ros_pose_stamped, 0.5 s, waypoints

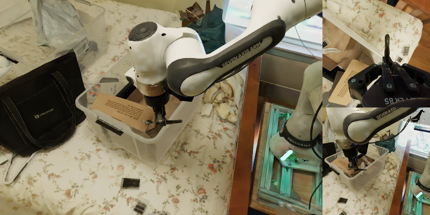R 471 250 345, -11 -6 -99, -45 89 -1, 8. Camera 282 707 994, 25 -60 -76, -93 -38 -1
pose: {position: {x: 0.4707, y: 0.2500, z: 0.3454}, orientation: {x: 0.232, y: -0.971, z: 0.017, w: 0.059}}
gripper: {position: 0.0076}

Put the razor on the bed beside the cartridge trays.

pose: {position: {x: 0.4066, y: 0.3477, z: 0.2247}, orientation: {x: 0.285, y: -0.957, z: 0.023, w: 0.050}}
gripper: {position: 0.0004}
